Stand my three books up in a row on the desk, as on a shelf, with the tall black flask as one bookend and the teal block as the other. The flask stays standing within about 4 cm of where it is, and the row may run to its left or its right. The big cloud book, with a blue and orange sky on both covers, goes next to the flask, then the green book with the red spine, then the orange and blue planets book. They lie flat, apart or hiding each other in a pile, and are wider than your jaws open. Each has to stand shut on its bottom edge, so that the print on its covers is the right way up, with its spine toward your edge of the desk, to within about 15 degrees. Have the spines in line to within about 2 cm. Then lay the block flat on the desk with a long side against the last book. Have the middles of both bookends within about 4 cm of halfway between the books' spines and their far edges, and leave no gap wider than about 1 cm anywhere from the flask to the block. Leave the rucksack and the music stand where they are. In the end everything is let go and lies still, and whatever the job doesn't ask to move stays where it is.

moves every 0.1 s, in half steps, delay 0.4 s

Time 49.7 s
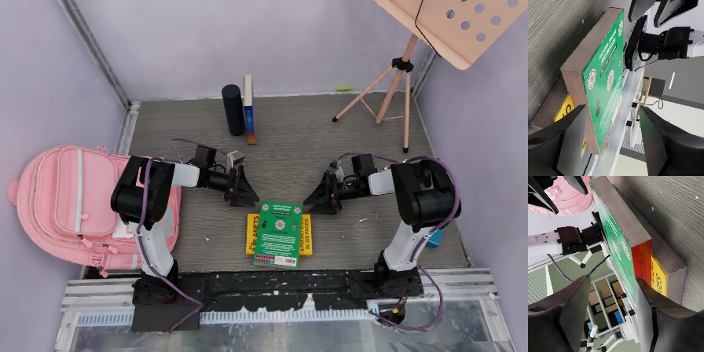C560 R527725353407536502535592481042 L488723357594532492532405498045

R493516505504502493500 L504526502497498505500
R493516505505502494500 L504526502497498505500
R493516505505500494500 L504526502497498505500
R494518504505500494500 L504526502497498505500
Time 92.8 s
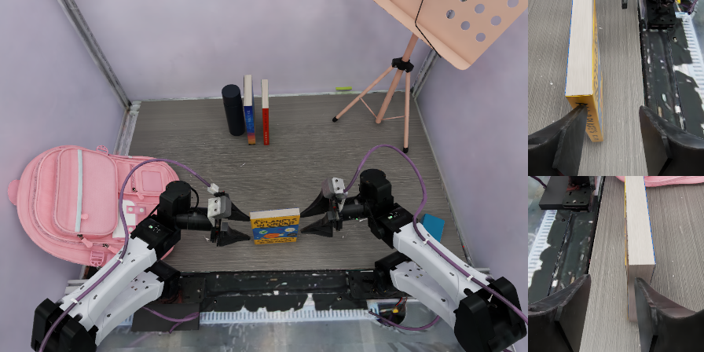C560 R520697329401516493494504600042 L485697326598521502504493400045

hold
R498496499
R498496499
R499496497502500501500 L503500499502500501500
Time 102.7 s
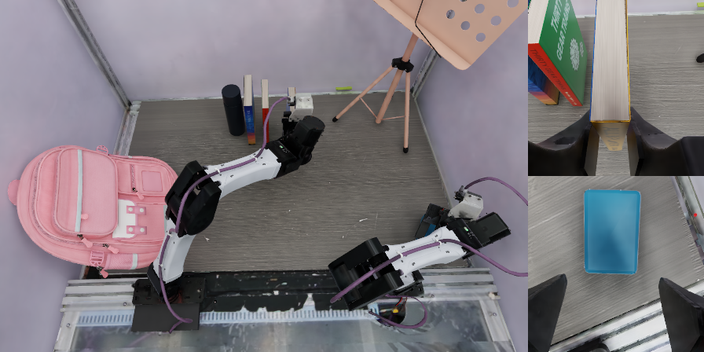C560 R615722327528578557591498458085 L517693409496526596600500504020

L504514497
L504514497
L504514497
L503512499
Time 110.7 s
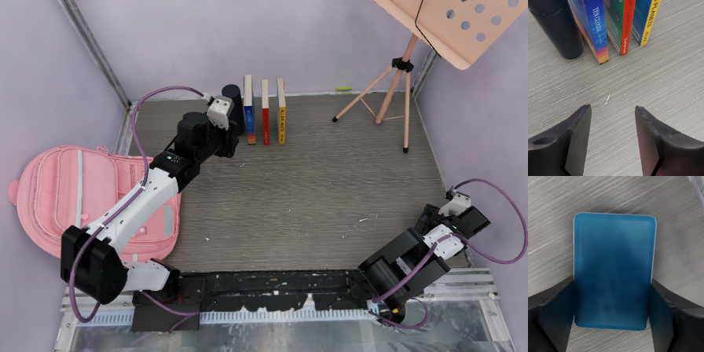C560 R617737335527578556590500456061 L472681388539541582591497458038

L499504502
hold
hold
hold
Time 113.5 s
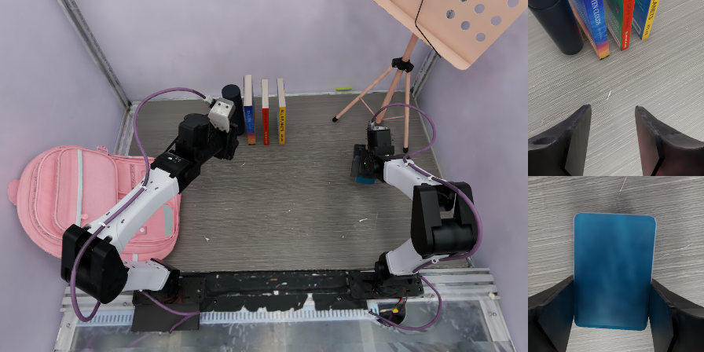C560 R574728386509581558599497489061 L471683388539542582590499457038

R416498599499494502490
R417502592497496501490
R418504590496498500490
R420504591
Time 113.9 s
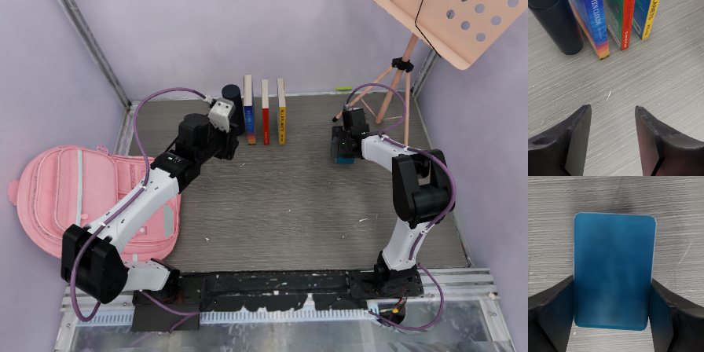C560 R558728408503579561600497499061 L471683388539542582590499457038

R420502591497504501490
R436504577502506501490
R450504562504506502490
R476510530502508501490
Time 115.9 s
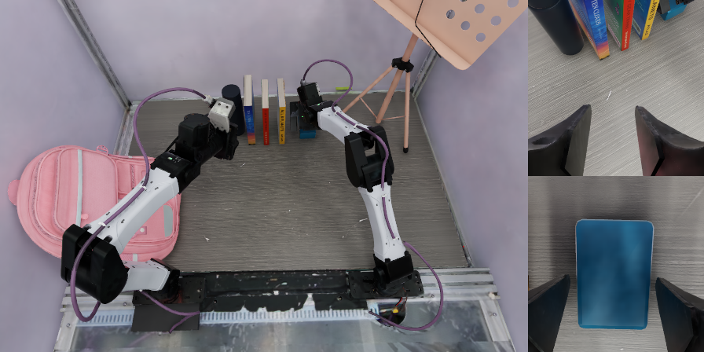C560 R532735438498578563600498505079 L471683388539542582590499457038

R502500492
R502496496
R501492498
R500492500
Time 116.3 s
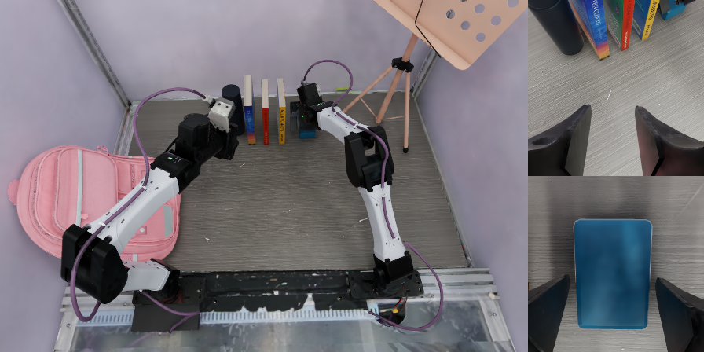C560 R533736438499578563600499504079 L472683388539542582590499457038

R500492500
R499492502
R499490502
R499490502
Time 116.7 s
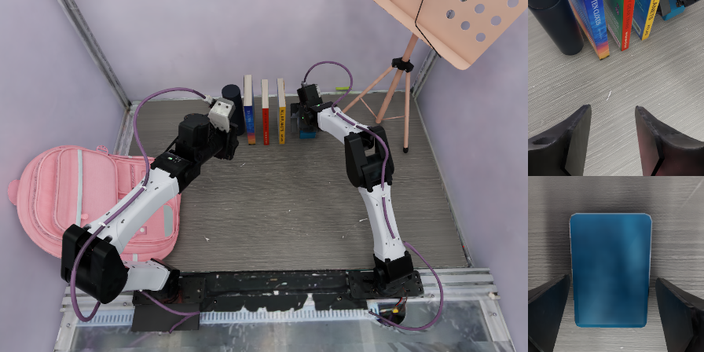C560 R533737437499579562600498504079 L472683388539542582590499457038

R499486497
R502480492498500499500
R503460481
R502444474496500498500
R498416477503500499500
R494400481508498502500
R491398500524492506492
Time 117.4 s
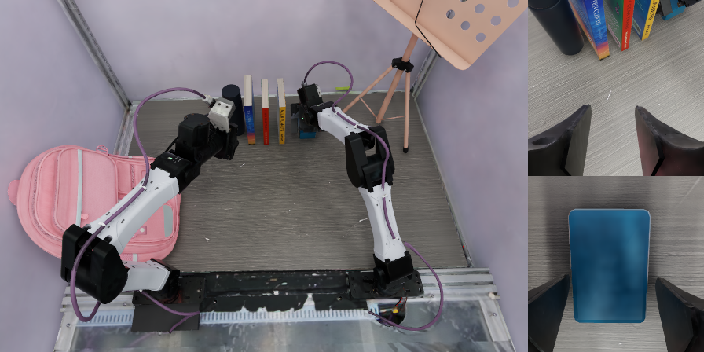C560 R533735436500580561600498504079 L472683388539542582590499457038

R491404518536486509492
R503430533549480509477
R512446551562474511482
R517464554565472513470
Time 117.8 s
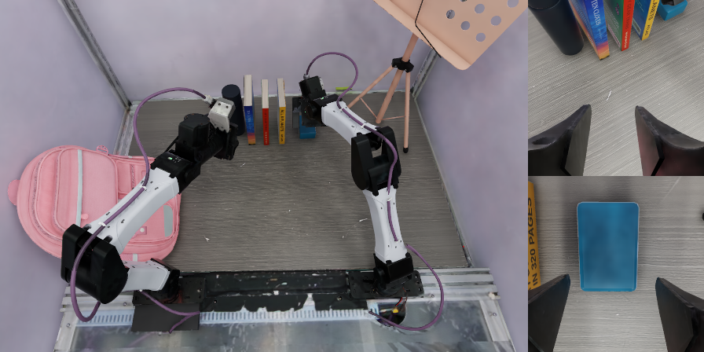C560 R534723434499578563600498504079 L472683388539542582590499457038

R526466558568472512482
R523460561571470514471
R516454557574468513482
R508458551574468513473
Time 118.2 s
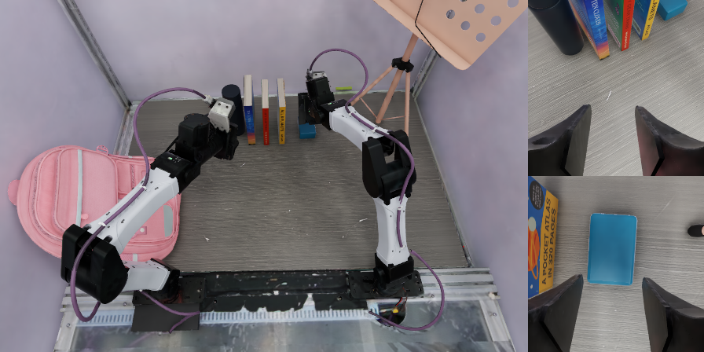C560 R536717433491564576599500512050 L472683388539542582590499457038

R506460546572468512485
R506486546563472510483
R509522545551476506494
R507568544529482501500
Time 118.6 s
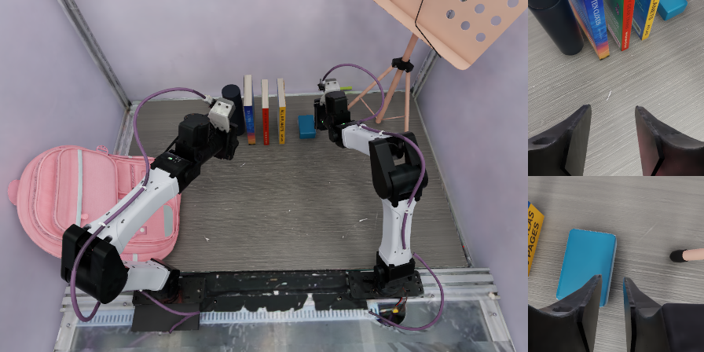C560 R543720436483547586598501519020 L472683388539542582590499457038

R505598534512488499500
R498586526505492498500
R493560523507494499500
R488532523511494501500
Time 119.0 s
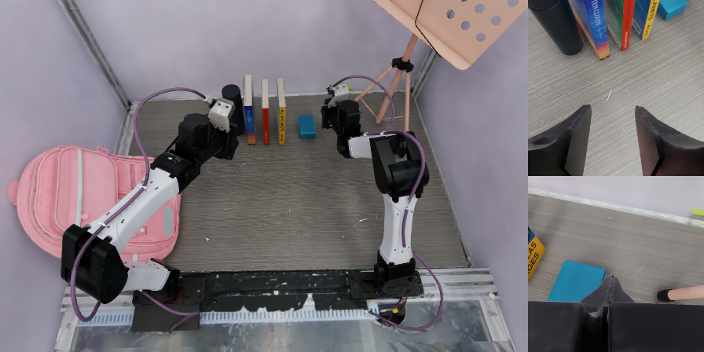C560 R546720443473522594596499528000 L472683388539542582590499457038

R484522523513494500500
R478522520511494501500
R471528517509494500500
R466528514507496499500
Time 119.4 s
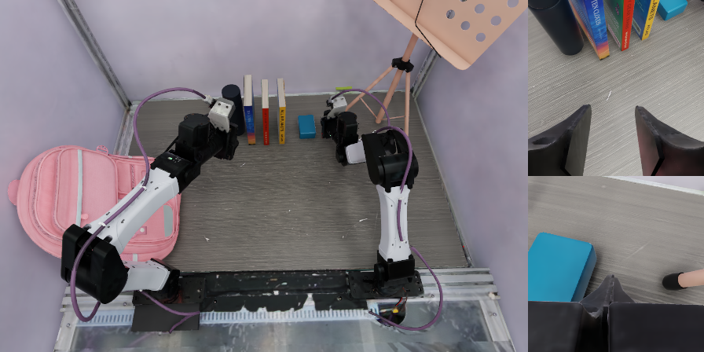C560 R547733443473526593596500528000 L471683388539542582590499457038

R458524512507496499500
R452522511507496499500
R451520513506498501500
R451518513506498501500
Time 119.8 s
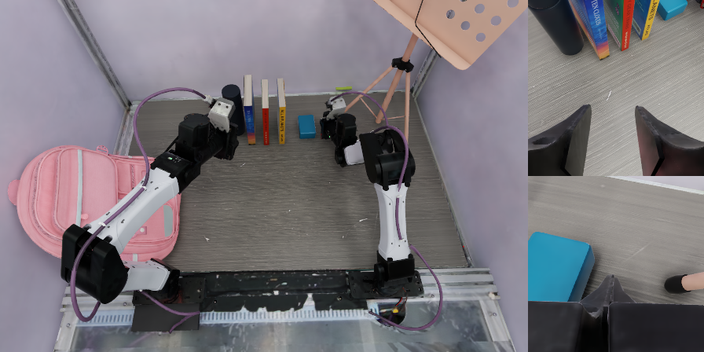C560 R546735444473524593596500528000 L471683388539542582590499457038

R447518511
R439520509
R434522507
R436524506
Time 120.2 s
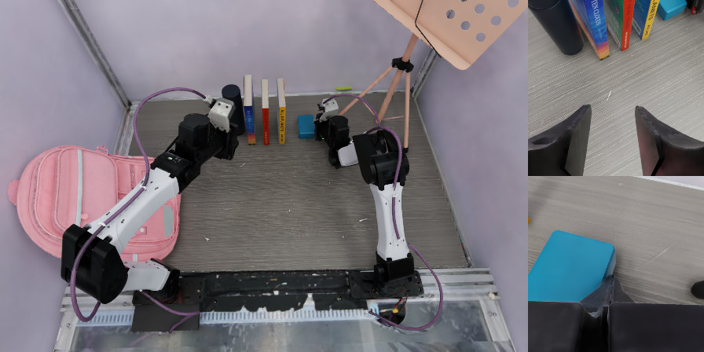C560 R541737444472524593596499529000 L471683388539542582590499457038

R443524507
R450524506
R453524508
R454526506
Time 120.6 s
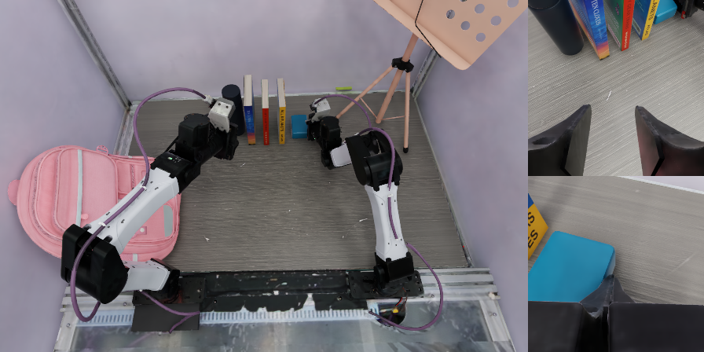C560 R533737444472523593596497529000 L471683388539542582590499457038

R453528505
R452532502
R445532501497494501500
R440532499496494503500
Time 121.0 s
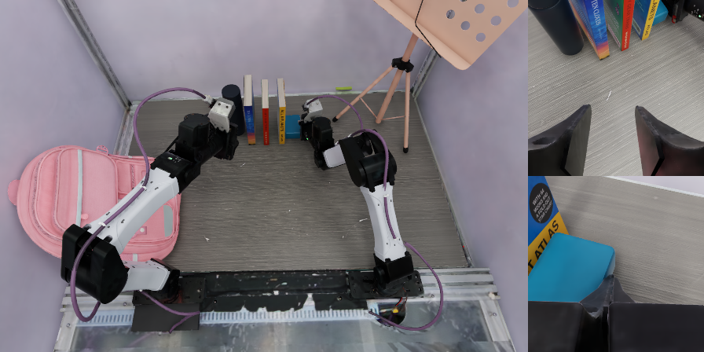C560 R528736444472522594596497529000 L471683388539542582590499457038

R437532497496492503500
R437534497496492503500
R437534497496492503500
R437536497496492503500
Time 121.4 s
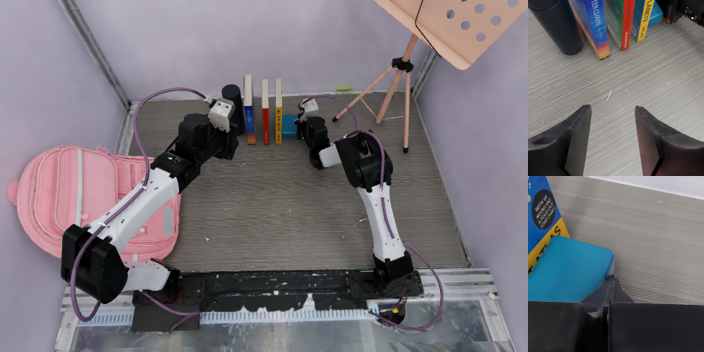C560 R525736445475521594596496526000 L471683388539542582590499457038

R437536497496492503500
R436536494498490504500
R434534493498490504500
R432534492498488504500
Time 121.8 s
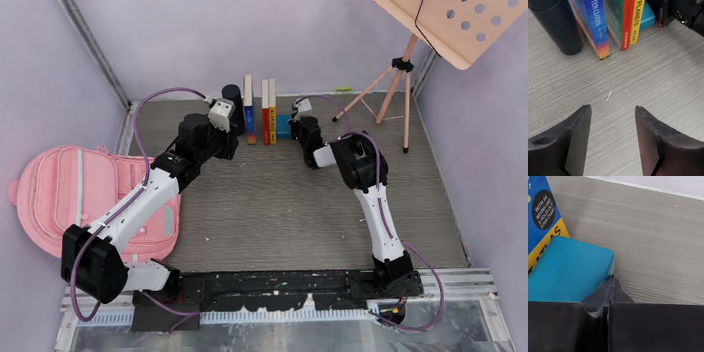C560 R519736445476522595597496526000 L471683388539542582590499457038

R430532491496488503500
R430528491498488504500
R433528490498488504500
R437526490498486504500
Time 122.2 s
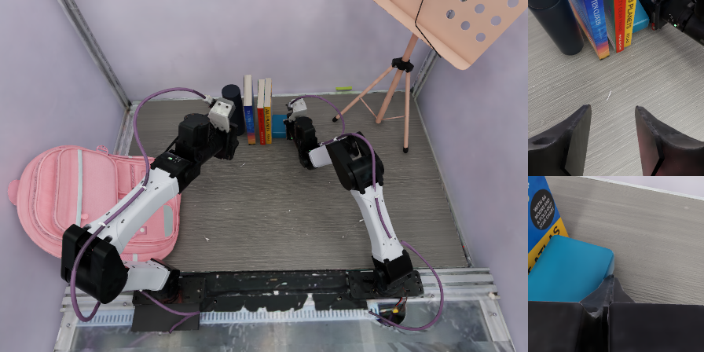C560 R516736446477521595597496525000 L471683388539542582590499457038

R443526493498486504500
R447526493497486505500
R447526493499486506500
R450526492499486506500
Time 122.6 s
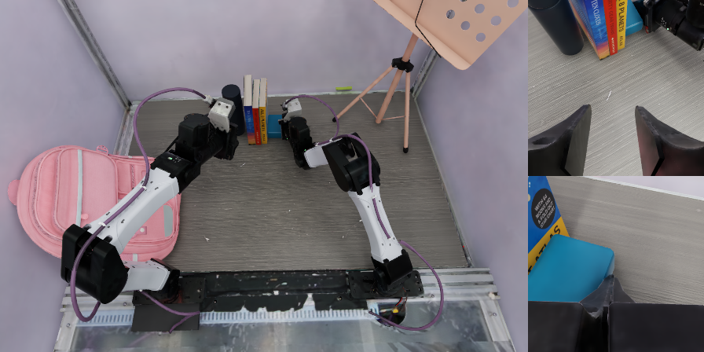C560 R512736446477522595597496525000 L471683388539542582590499457038

R450526492500486504500
R450526492500486504500
R450526492500486504500
R454524490500486504500
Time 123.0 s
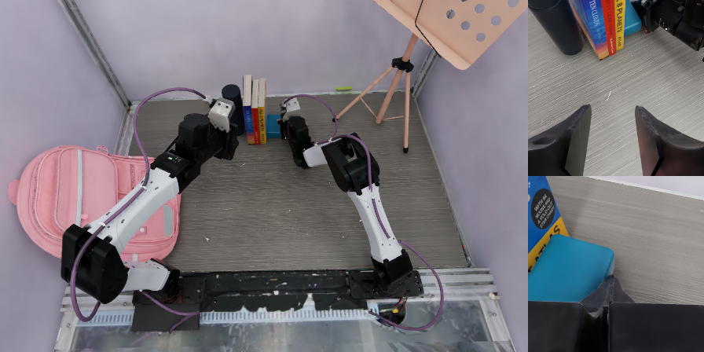C560 R512736446477522595597495525000 L471683388539542582590499457038

R463520488500488504500
R472510488500490504500
R478504491499490502500
R480504490499490502500
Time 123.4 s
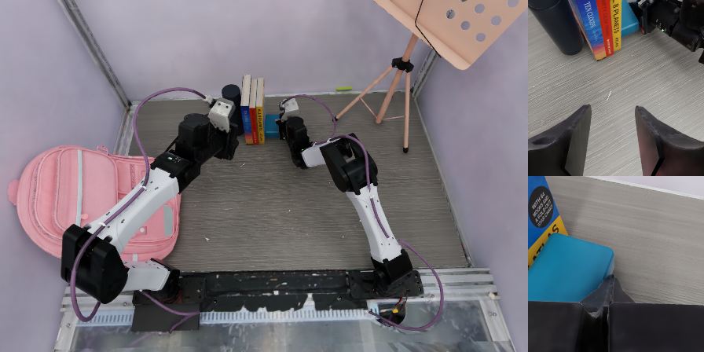C560 R510737446476522595597496526000 L471683388539542582590499457038

R482504491497492501500
R482504491497492501500
R484504492497494501500
R489504495
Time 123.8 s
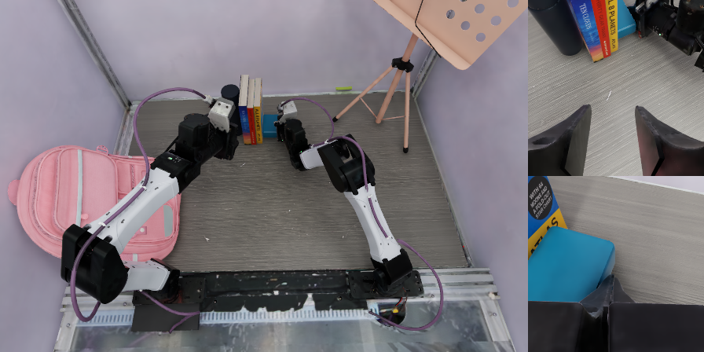C560 R508739446475521594596497527000 L471683388539542582590499457038

R496504495
R503504499
R506504501
R508504502
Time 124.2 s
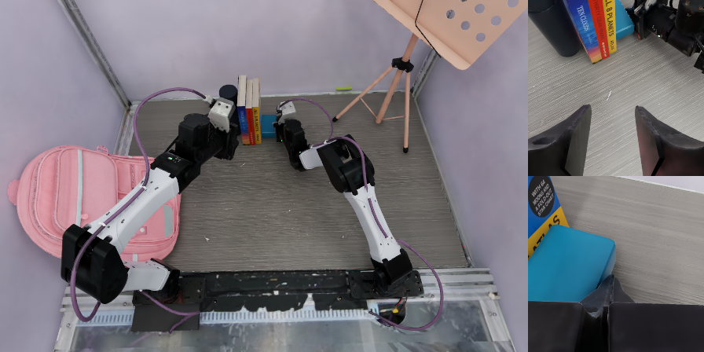C560 R506739445472521594596498529000 L471683388539542582590499457038

R508504502
R508504502
R508504502
R508504502
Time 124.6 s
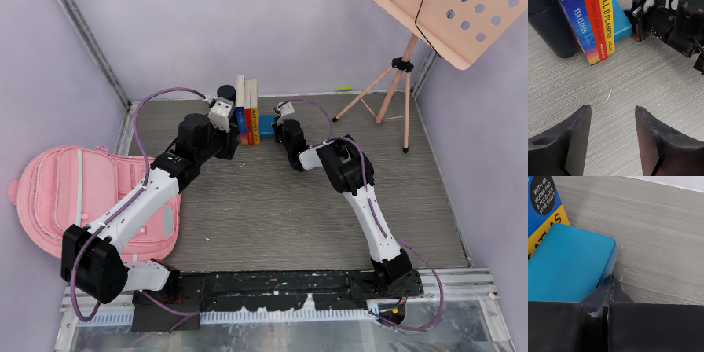C560 R505739445470521593595498531000 L471683388539542582590499457038

R508504502
R506504501
R513500500500500500500
R519496498
R539490495502500501500
R558486492504500500500
R574468473506504501514
R590452461507510499506
R598428440510520498508
R595402428513524500500
R594378422520528501509
R587356423526532502507
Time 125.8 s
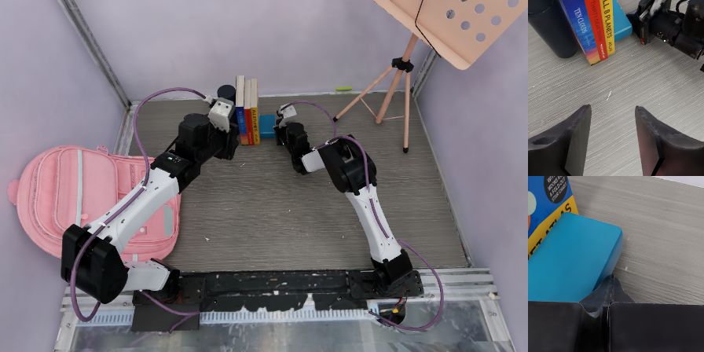C560 R506738439464521591593500537009 L471683388539542582590499457038

R578338426533534506511
R578338426533536506507
R580348426534540504512
R583358426532542503508
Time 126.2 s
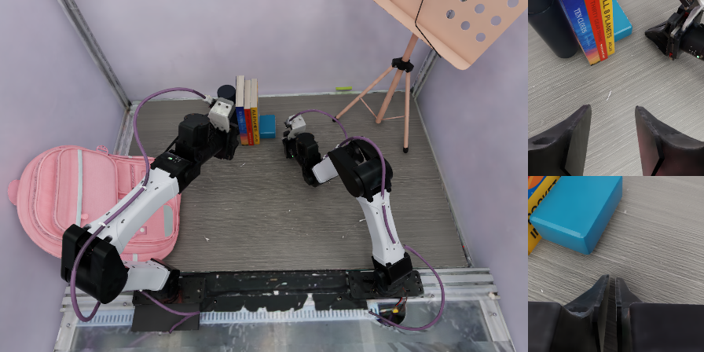C560 R513736423463527589592499538011 L471683388539542582590499457038

R579364424530546502514
R577366420530548502510
R571364422532550503517
R567368422533552501512
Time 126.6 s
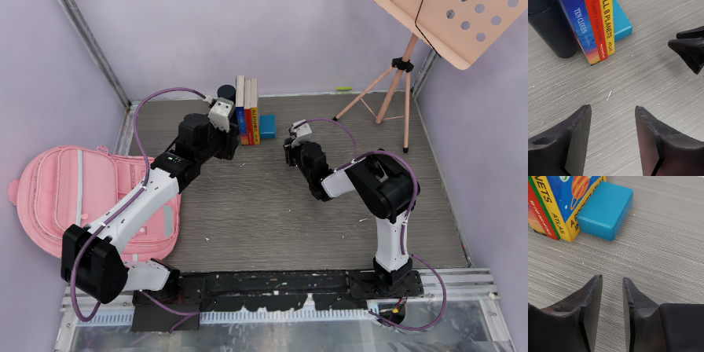C560 R514719406464520591593498537023 L471683388539542582590499457038

R548376428534554504520
R533380436535554507513
R503404459535552511511
R477412484535550516500
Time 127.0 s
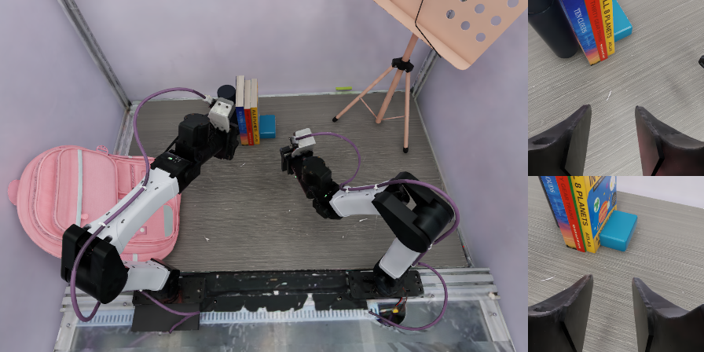C560 R512700390468507594595498533041 L471683388539542582590499457038

R453444526530546515500
R444480548521540511500
R472496560513536509500
R495500558505532507500
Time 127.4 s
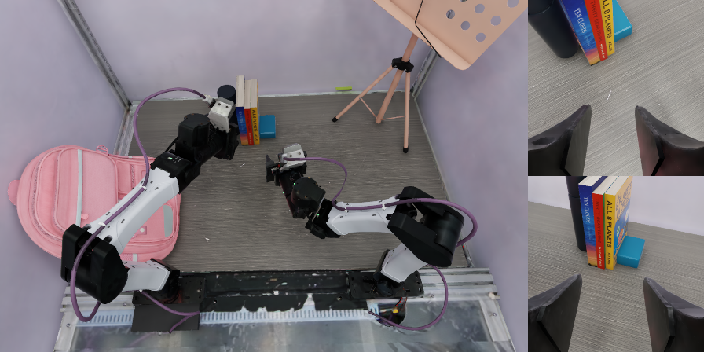C560 R502686376472492596596496528058 L471683388539542582590499457038

R528488546504532509500
R546478537502530510500
R558482532503530508500
R561486531501528507500
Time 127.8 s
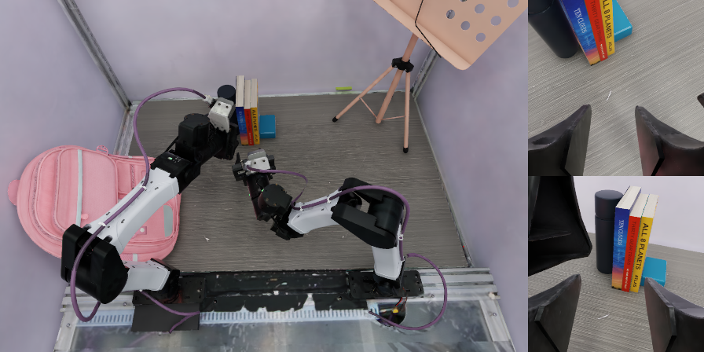C560 R482688379476483596597493523059 L471683388539542582590499457038

R560486528501528507500
R560488528499528506500
R554488526499526506500
R546492524500522504500
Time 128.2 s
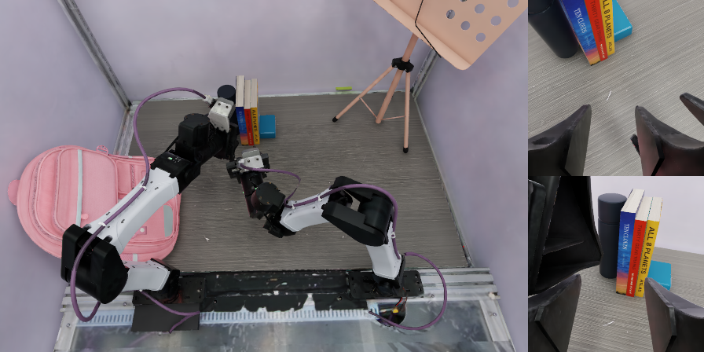C560 R481687380477482596597495522059 L471683388539542582590499457038

R535492516500516504500
R520494506498510504500
R505498498
R497498496
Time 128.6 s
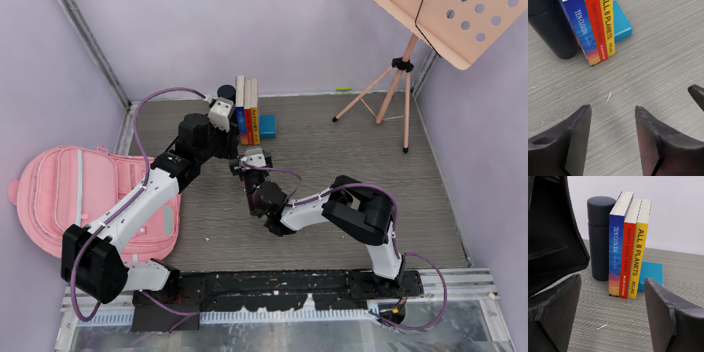C560 R484686382484481597599496516059 L472683388539542582590499457038

R494498495
R493496496
R493498496
R495496497
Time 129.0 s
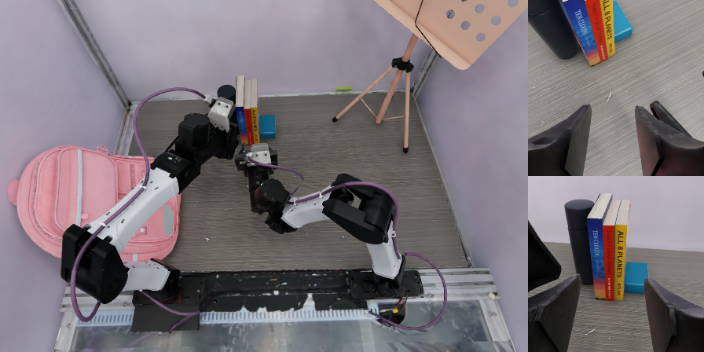C560 R489686384491481598600498508059 L472683388539542582590499457038

R495494497
R496494498
R496492498
R496492498
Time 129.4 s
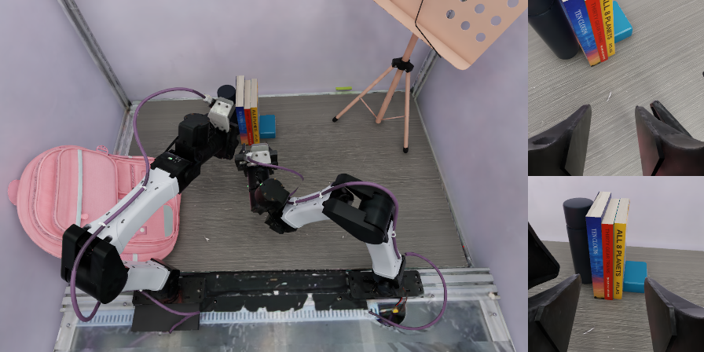C560 R489686384491482598600497508059 L472683388539542582590499457038

R496494498
R496498498
hold
hold
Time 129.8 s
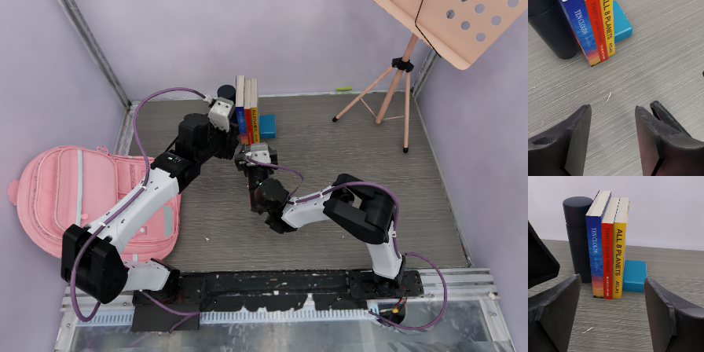C560 R489686384491482598600497508059 L471683388539542582590499457038

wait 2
L494500495498504499500
L485500490496506500500
L461494484496506500500
L443486480497504501500
R500500500500500500508 L424472472500498500521
R500500500500500500508 L415468468502492501521
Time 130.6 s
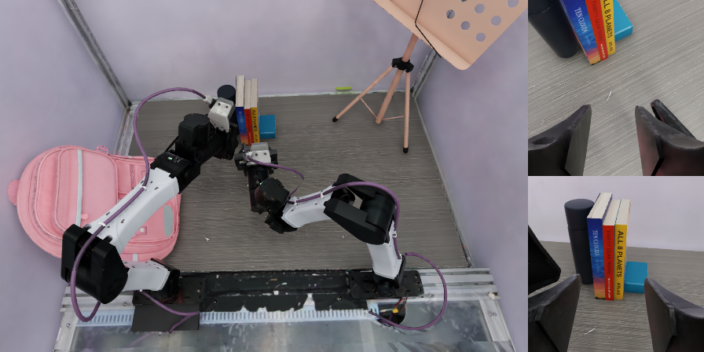C560 R488685384491482598600498509059 L470684388539543581591498458038

R500500500500500500520 L421472466500486500540
R500500500500500500515 L424480468500484500529
R500500500500500500515 L450490475500490500521
R500502500500500500505 L469494482500494500500
